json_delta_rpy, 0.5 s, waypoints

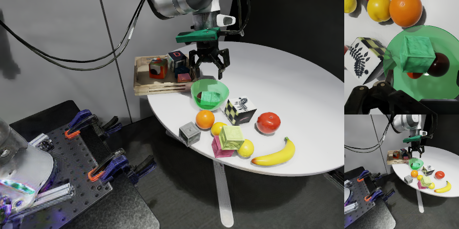R 625 -70 133, -8 -31 -95, -22 93 -29, 88. Camera 155 -388 493, 47 53 -71, 75 -66 0

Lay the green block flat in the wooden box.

{"arm": {"position": {"x": -7.1, "y": -17.0, "z": -53.9}, "rotation": {"roll": 1.8, "pitch": -0.4, "yaw": 1.4}}}
